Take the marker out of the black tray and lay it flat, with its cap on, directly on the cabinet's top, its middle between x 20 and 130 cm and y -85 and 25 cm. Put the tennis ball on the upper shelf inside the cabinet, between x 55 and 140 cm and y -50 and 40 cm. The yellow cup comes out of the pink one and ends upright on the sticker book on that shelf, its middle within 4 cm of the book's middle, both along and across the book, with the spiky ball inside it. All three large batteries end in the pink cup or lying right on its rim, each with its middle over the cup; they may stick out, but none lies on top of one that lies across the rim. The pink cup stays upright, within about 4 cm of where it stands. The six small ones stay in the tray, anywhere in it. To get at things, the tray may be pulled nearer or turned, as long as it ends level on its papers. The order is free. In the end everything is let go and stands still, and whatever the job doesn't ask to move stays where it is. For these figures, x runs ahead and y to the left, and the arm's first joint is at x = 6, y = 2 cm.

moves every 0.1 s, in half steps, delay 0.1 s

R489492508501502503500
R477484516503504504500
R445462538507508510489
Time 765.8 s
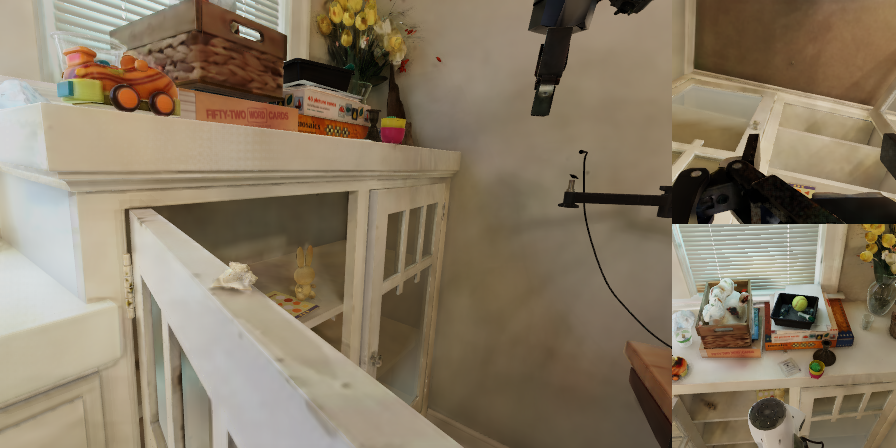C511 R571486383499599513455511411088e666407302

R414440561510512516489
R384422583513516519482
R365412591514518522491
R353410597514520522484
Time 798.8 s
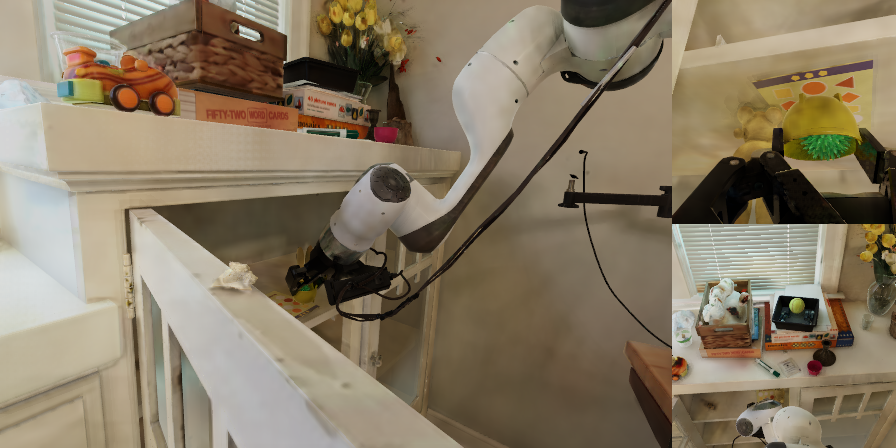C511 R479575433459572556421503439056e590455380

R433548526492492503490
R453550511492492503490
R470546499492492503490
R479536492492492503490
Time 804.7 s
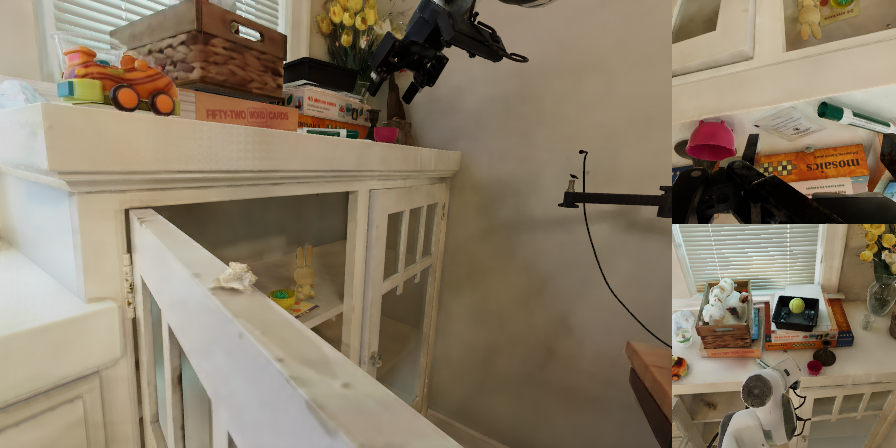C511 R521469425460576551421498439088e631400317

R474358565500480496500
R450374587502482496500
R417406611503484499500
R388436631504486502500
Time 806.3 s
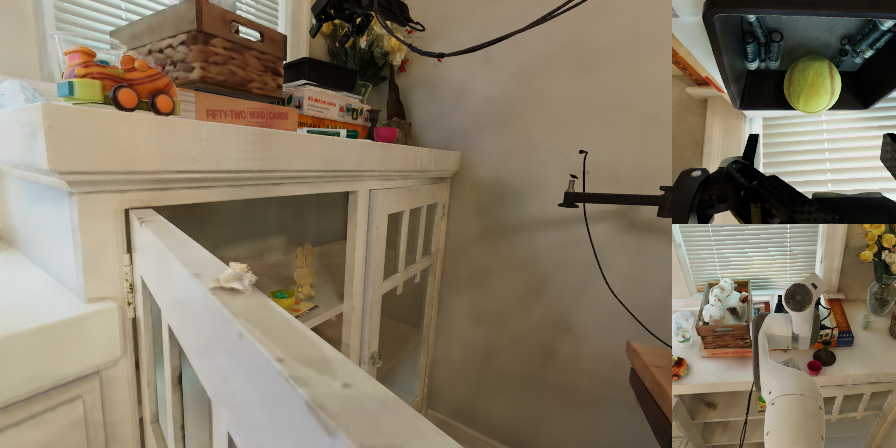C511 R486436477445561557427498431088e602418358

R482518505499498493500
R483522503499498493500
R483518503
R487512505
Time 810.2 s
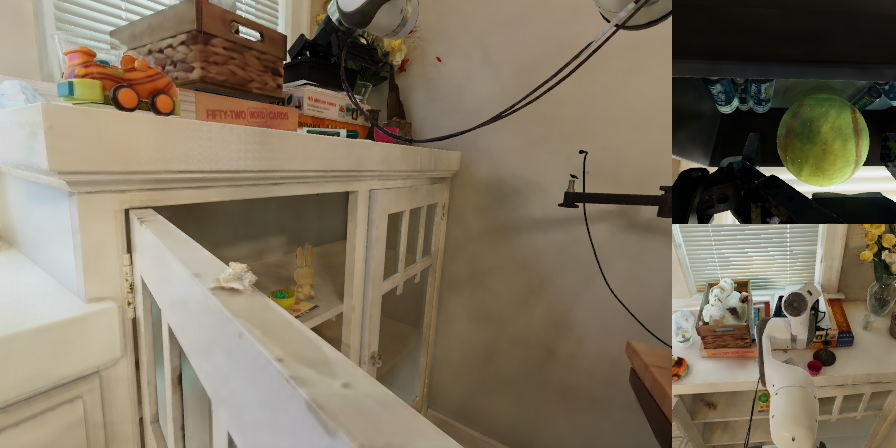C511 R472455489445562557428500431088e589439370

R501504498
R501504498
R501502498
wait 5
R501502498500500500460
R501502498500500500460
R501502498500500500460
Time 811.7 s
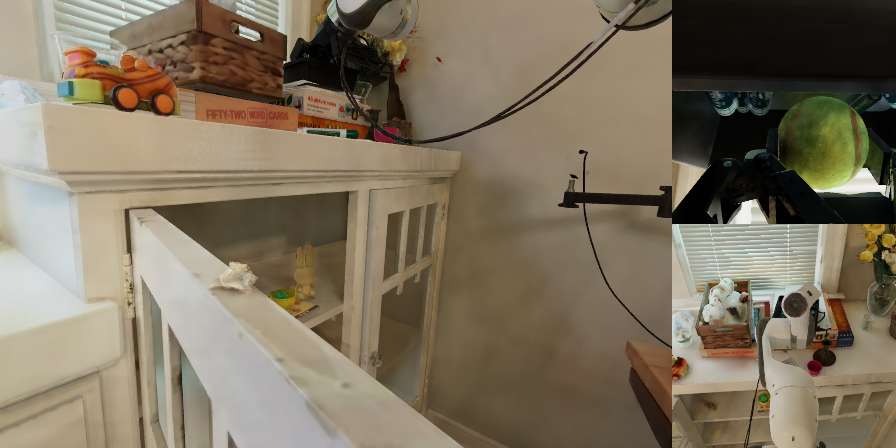C511 R472456489445561557428500431062e589439370

R504500497498500499460
R504500497
R504500497
R504500497
R504500497
R504500497
R504500497
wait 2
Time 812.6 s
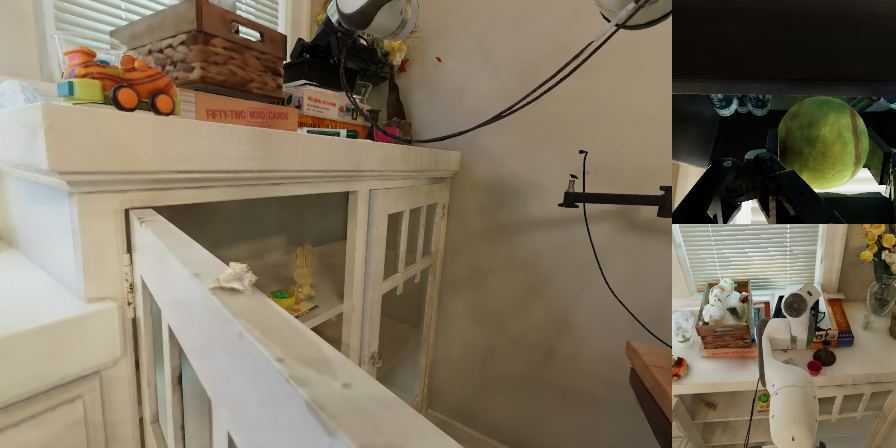C511 R472456488445562557428500431062e590438370

hold
hold
hold
hold
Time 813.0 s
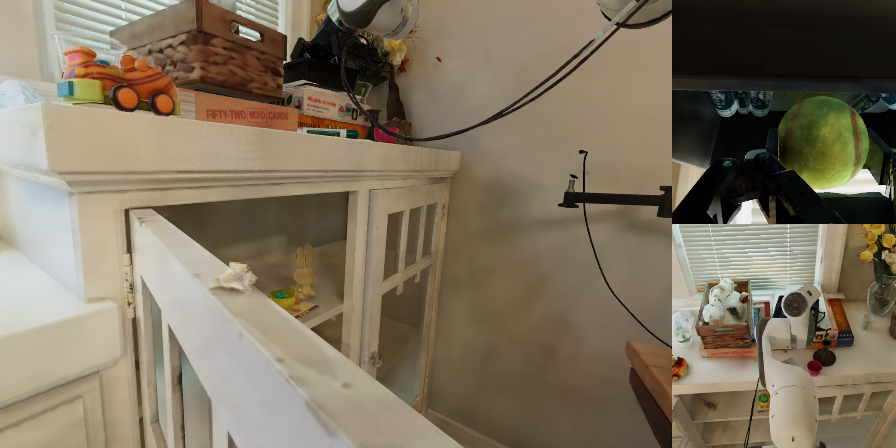C511 R473456488446562557428500431062e590437369

hold
R502482496
R505466494
R519426478503500504490
R532390464505500504490
R550388440
R567400419500502500490
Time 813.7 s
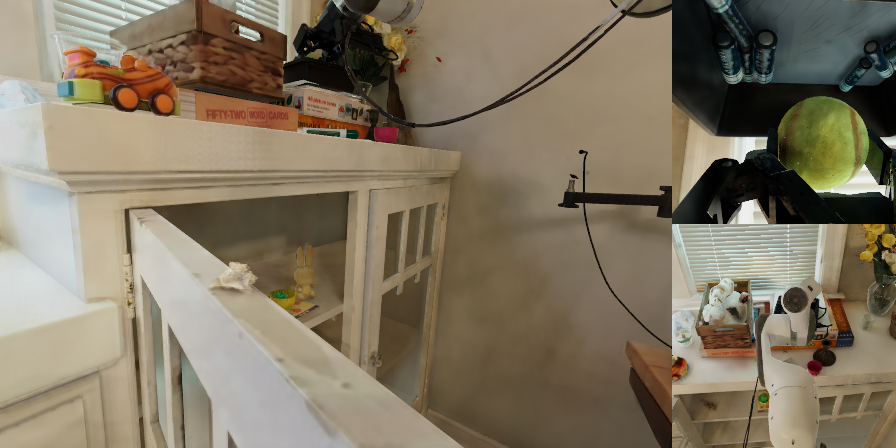C511 R475444486445560558428500431062e594431365

R589442385494506495490
R607474360488510492490
R623500341487512490490
R634508331486512487490
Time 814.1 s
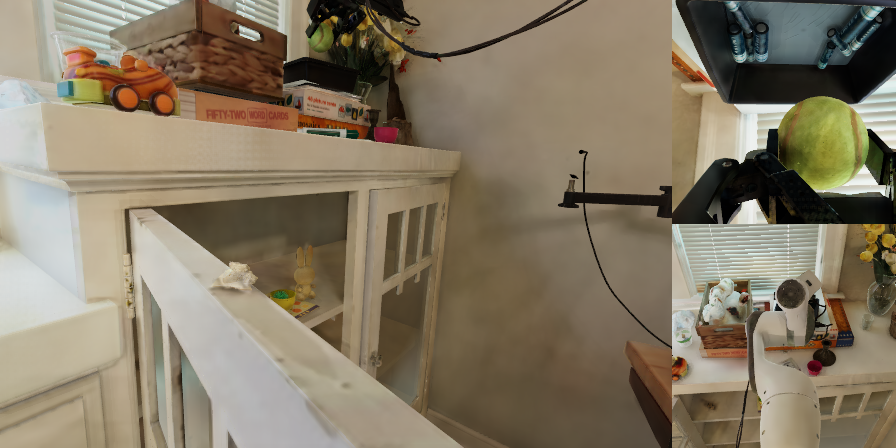C511 R486434470448563557425498433062e605415353

R639514325487512485490
R642514324487512485490
R639512325489512486490
R634512327490512489490
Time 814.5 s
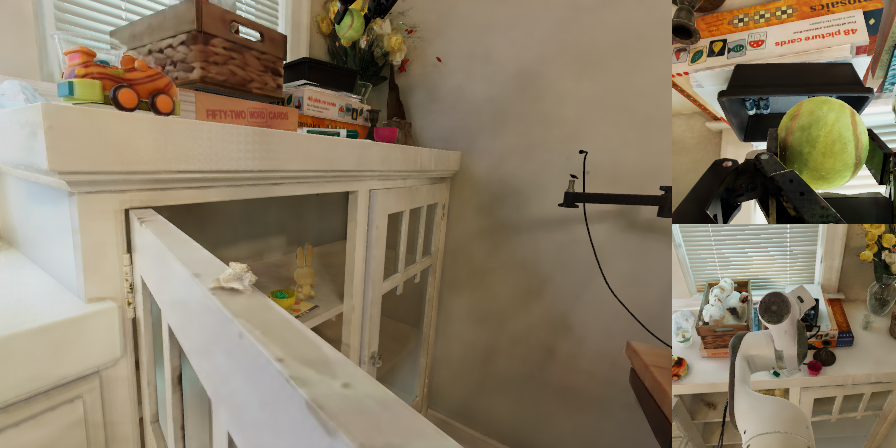C511 R505435446456571554421499438062e621403333

R610532335492512489490
R584554343493512492490
R538592363496512494490
R500622383499510497490
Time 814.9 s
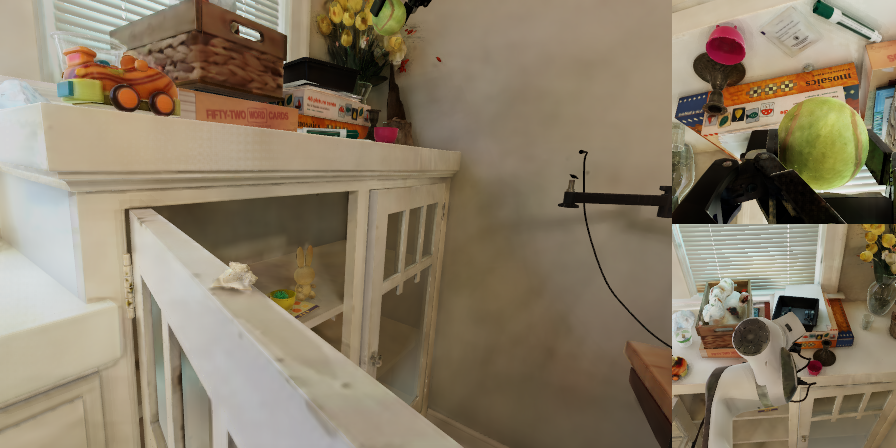C511 R519442422464577552417499444062e635400317

R465644409501508498490
R440652430504506502490
R427652444505504504490
R417650450506504507490
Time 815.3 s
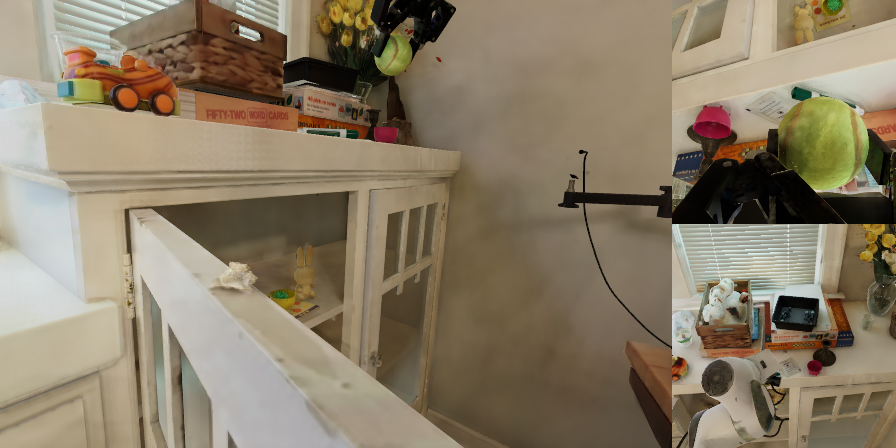C511 R517467407470579553414502449062e636400312

R410648451504504506490
R404648451503504508490
R398648448500502509490
R395650446498502510490
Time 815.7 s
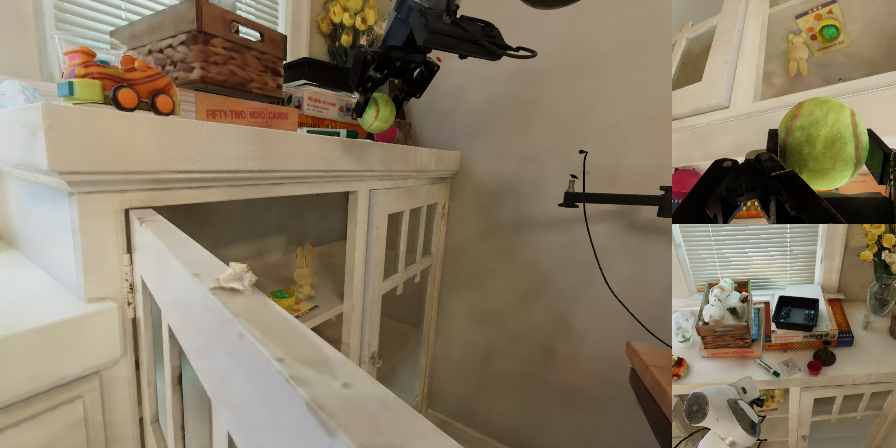C511 R510491398474578557412505453062e627401317

R392654443497500512490
R388654443495502511490
R382654445495502511490
R378656445494504508490
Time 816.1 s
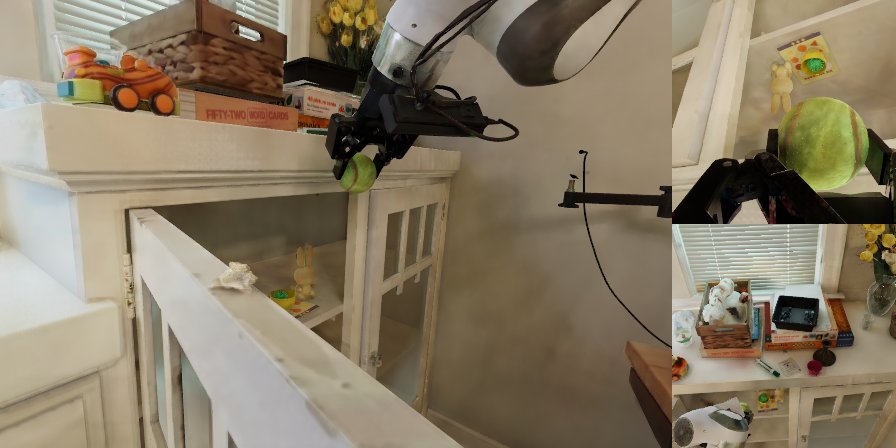C511 R503516388474577558411504455062e615404329

R373662451496502509490
R369670459497498507490
R364676483498490508490
R362682508498484508490
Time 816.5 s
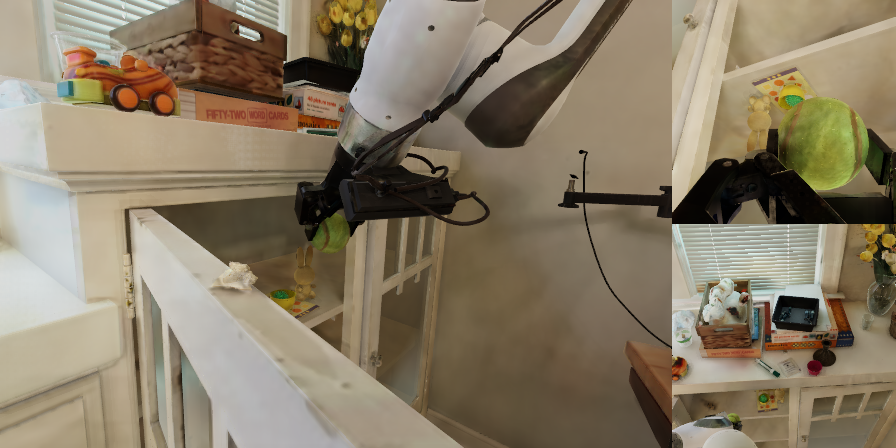C511 R493538380473577558411503454062e599414343

R361684539500476509490
R362684559502472510490
R360672573502470510490
R356660576499470511490
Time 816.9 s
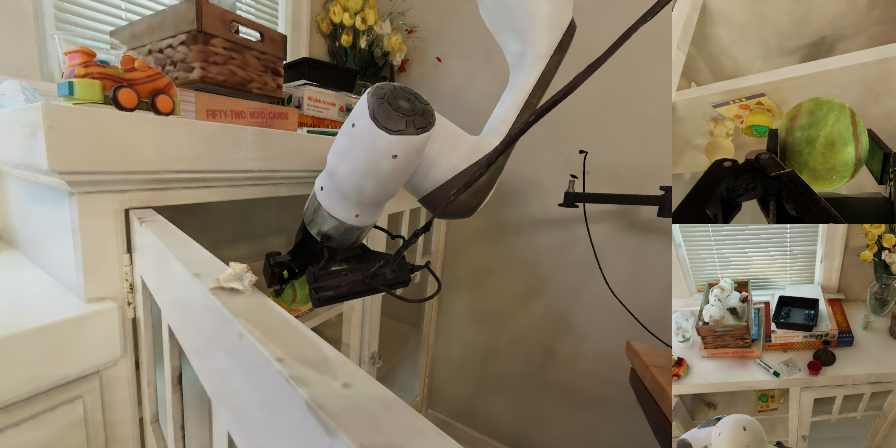C511 R480562386465574557417504445062e584431354

R353624579499476511490
R349594582500482509490
R358566573501486507490
R367550563499488506490
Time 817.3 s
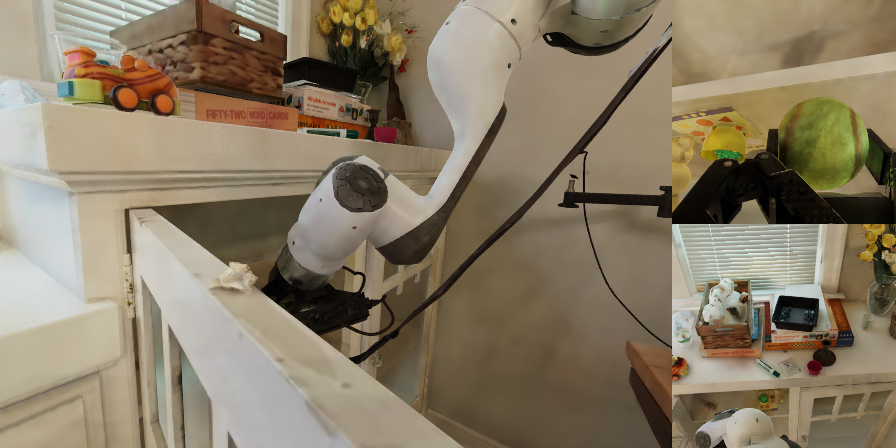C511 R466576399459573555421502439062e575449362

R396546542498490504490
R422546525498492504490
R444540511498492504490
R457532502496492503490
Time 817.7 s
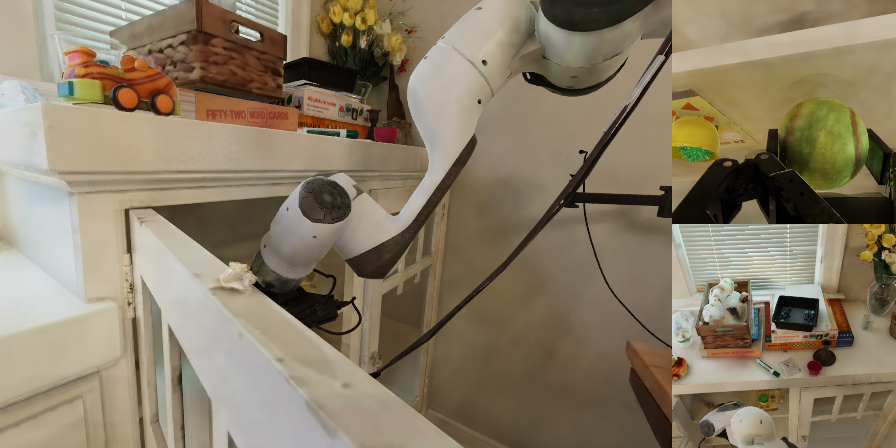C511 R457580405458572555421501438062e572460364

R465522499497492501490
R470516499497492501490
R472514498499494502490
R473514496497494501490
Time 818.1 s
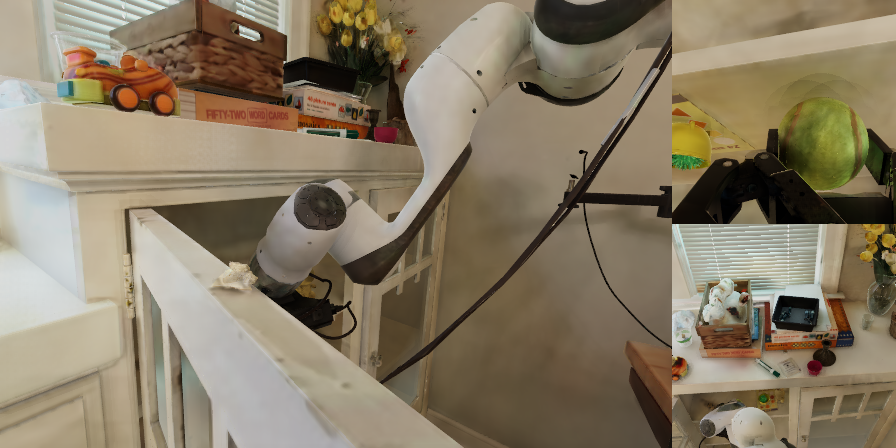C511 R455581404457572554422501437062e571463364

R476514500
R480508504
R485500508
R492496507
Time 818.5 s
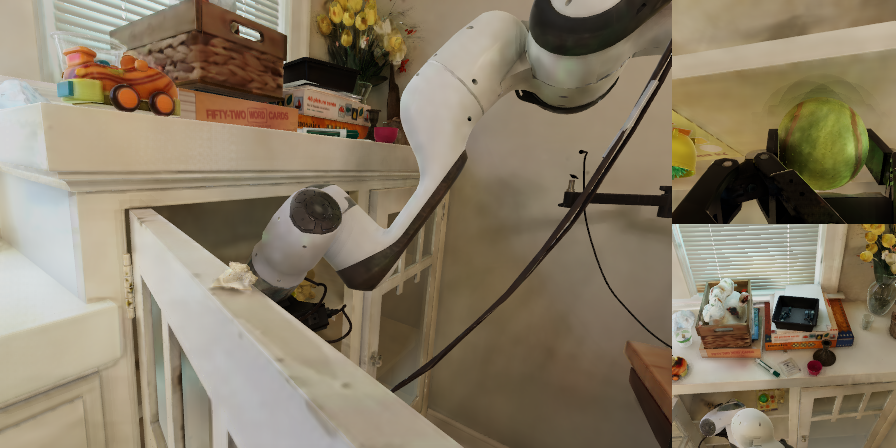C511 R453583404456573553423500436062e570465364

R497498505
R501498503
R502498501
hold
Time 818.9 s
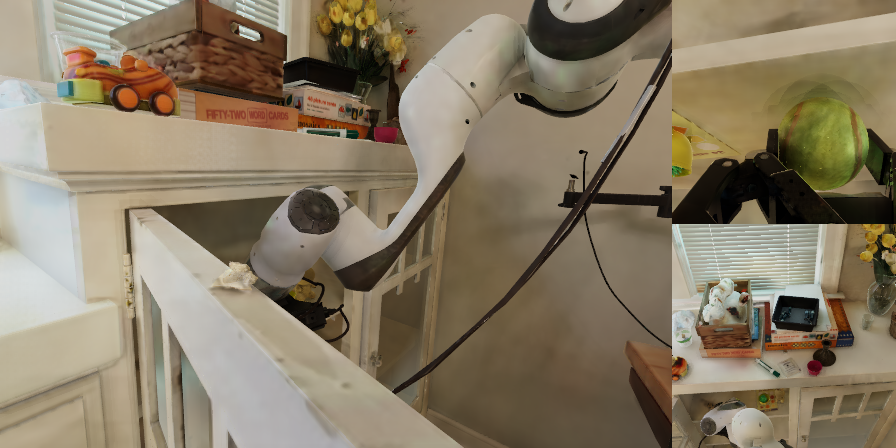C511 R452583404456572553423500436062e570466364

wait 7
R502498501500500500522
R502498501500500500521
R502498501500500500521
R502498501500500500515
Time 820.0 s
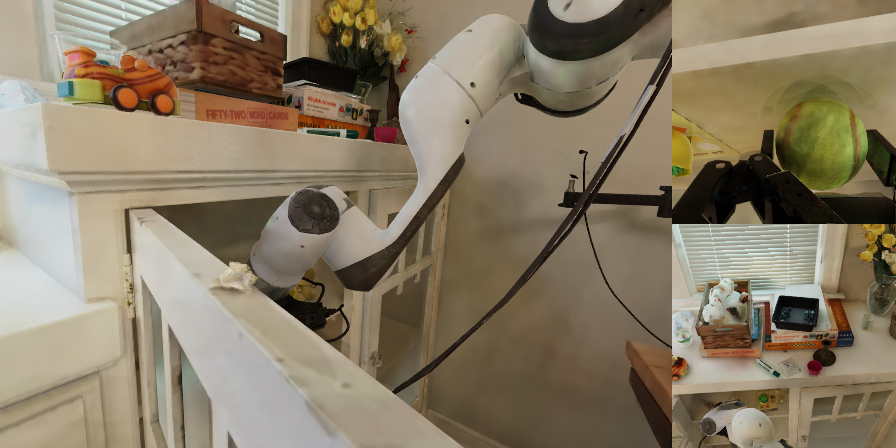C511 R452583404456572553423500436078e570466364

R502496501500500500505
R502496501
R502496501
R502496501
R502496501
R503498499
R503498499
hold
R512492488
R524484478
R550460455
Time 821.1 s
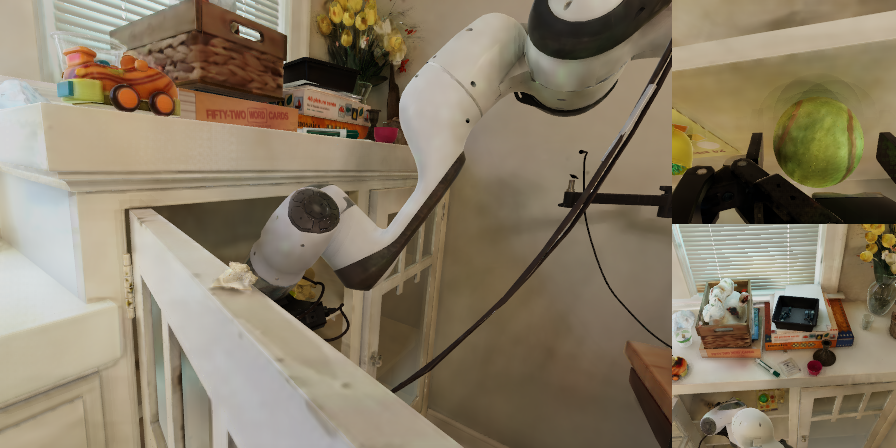C511 R453583404456573553424500436084e571463363

R574436435
R605406427498506499489
R629380428497512496489
R648360443493524490470
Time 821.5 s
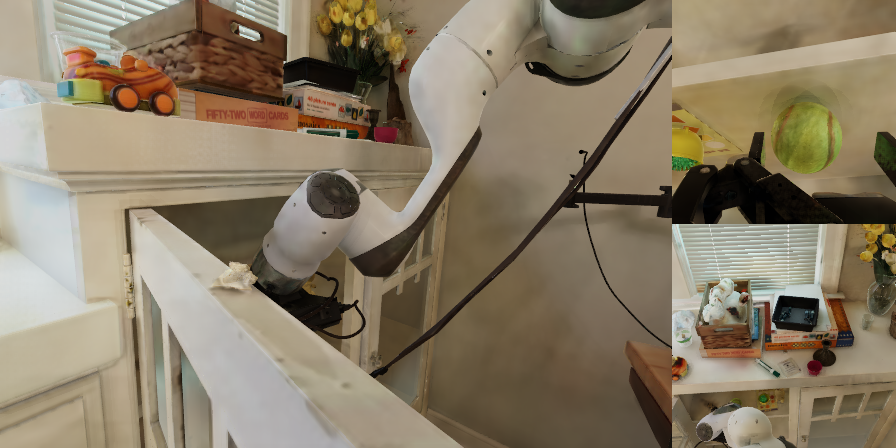C511 R461575394456574550423498436072e575450361

R660350456489532486479
R660342469487534485464
R657338476488528483475
R642334494494518484477
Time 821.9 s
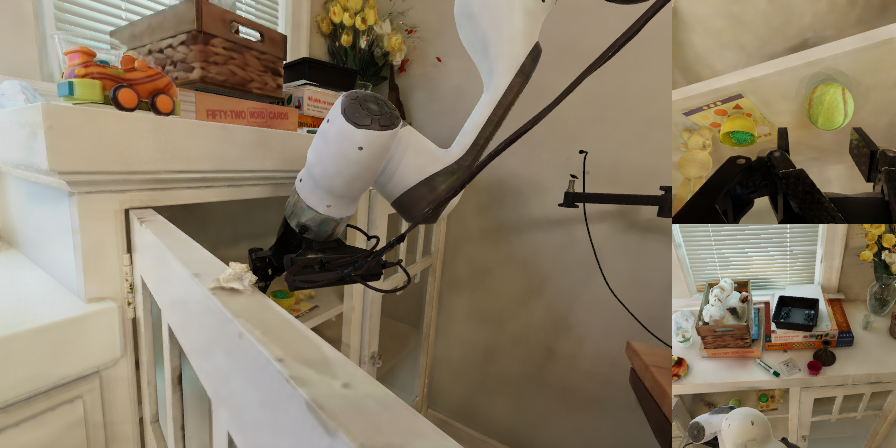C511 R479553389467581549414495450039e588427354

R628330505497510488487
R605324521502500492491
R586322529503490495500
R571322538506484496500
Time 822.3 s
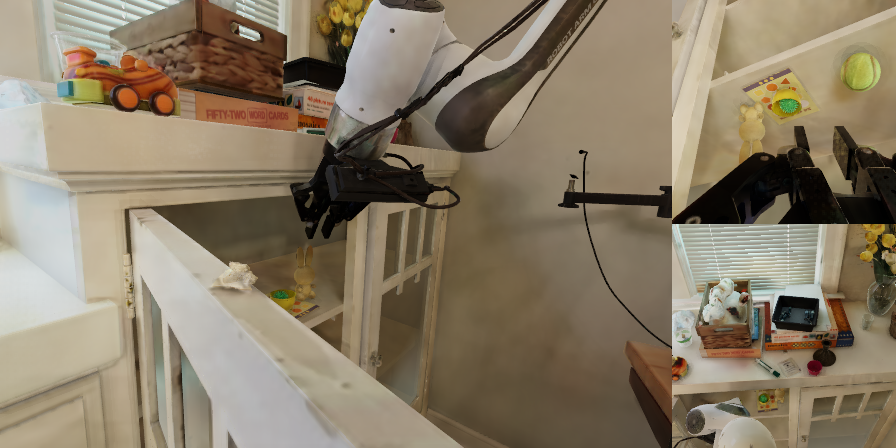C511 R494528393473583548411497454026e605411342

R562324542505480498500
R556326541507478499500
R552328540507478499500
R549328541509478500500
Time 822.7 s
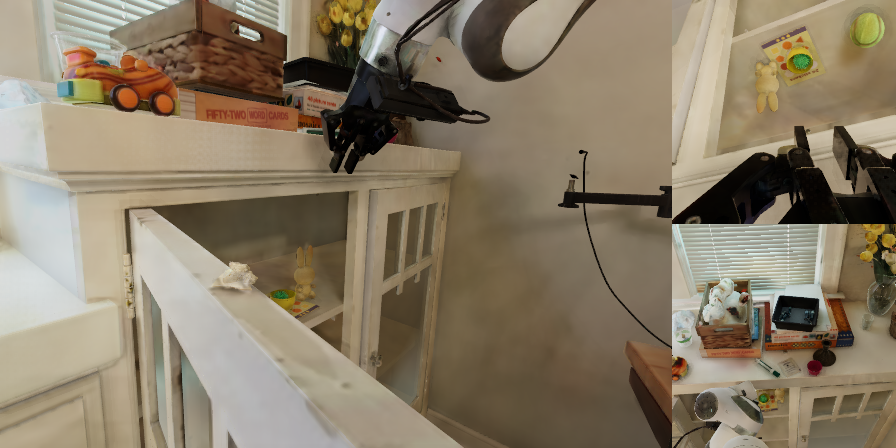C511 R501501401468582547415497448026e619403329

R547330542507478499500
R543332540508478497500
R542336537506478496500
R528338544504478495500
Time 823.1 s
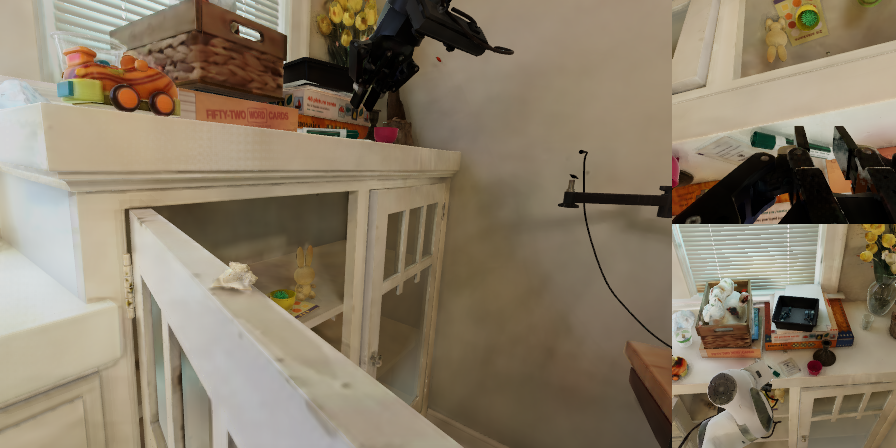C511 R509474410462579548419497441026e630400318

R516340556502478496500
R486358582496482498500
R462376604491486500500
R425412628488492503500
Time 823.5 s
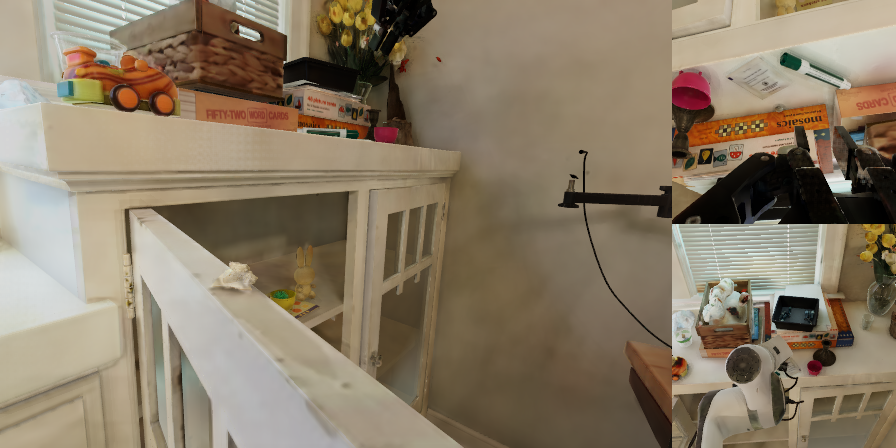C511 R514449420457577547423495437026e633400318

R394444647482496505500
R365480660480500506500
R349500668479502508500
R343512670478504510500
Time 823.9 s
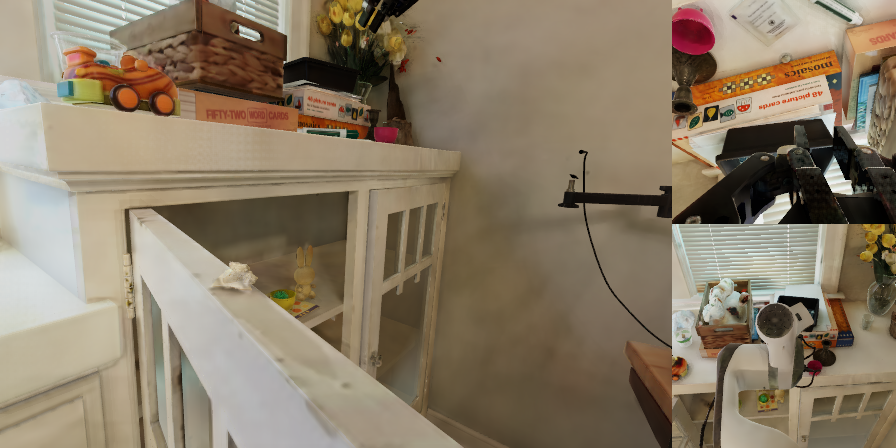C511 R505439440453578542422485440026e622403332

R344516668478504510500
R358530648483502508500
R367536628489500506500
R391524597496498505500
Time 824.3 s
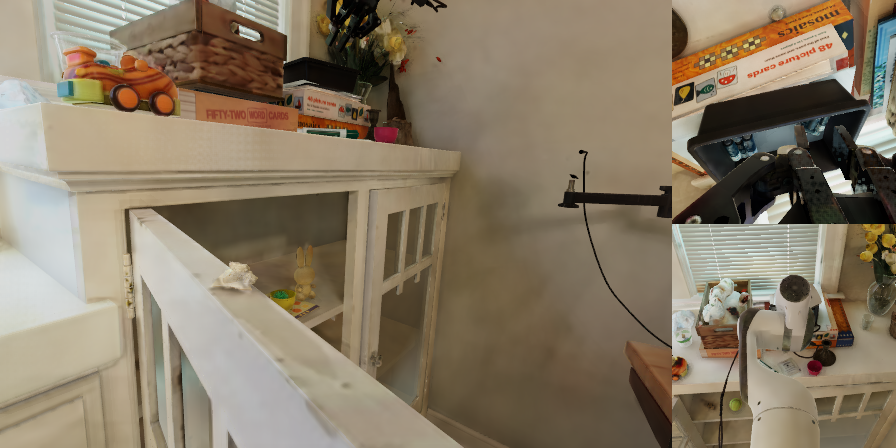C511 R489445461451579537421478443026e605414351

R416522567
R441516536
R459512516
R471510504
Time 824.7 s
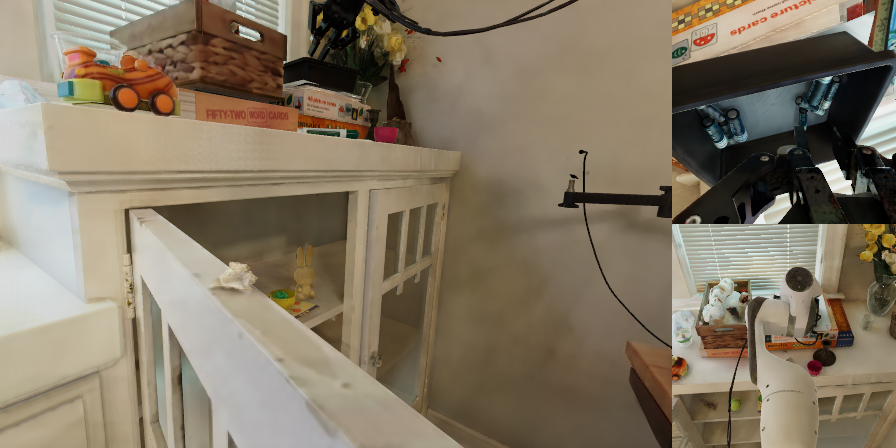C511 R481446469450578537421476443026e596425361

R478512499
R481514498
R482518496
R482514500
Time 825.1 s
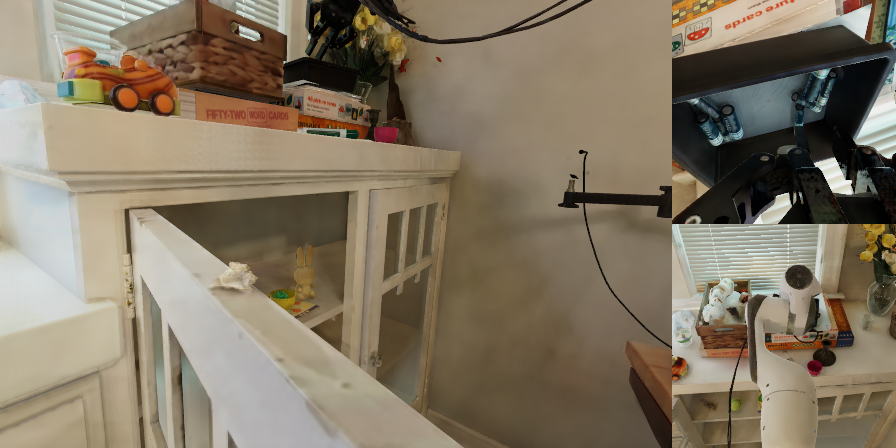C511 R480447468450579536421476443026e594427363

R485504504
R493492506
R500484504
R504484500
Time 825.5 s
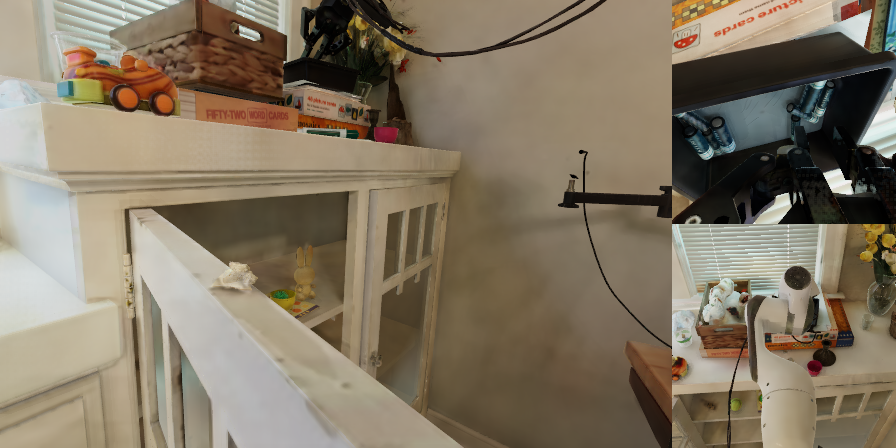C511 R478449469450579535422476443026e593430364

R505490498
R505498498
R505502498
R505504498
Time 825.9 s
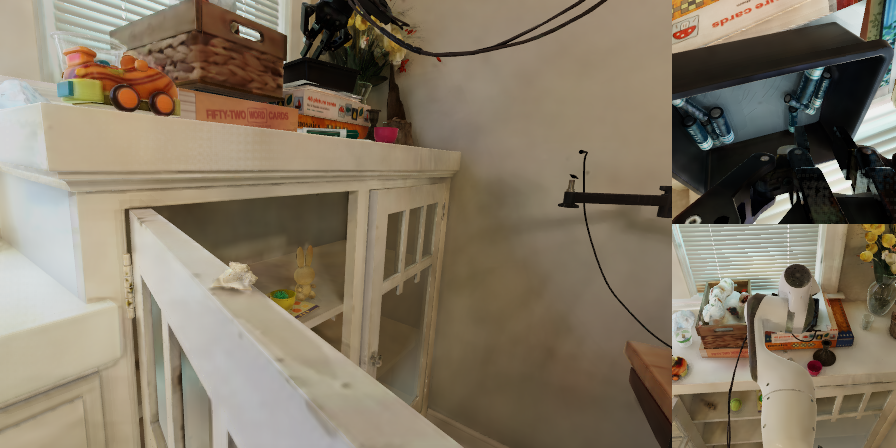C511 R478447469450579535422476443026e592430364

R505504498
R505504498
R504504497
R504504497
R504502497
R504500497
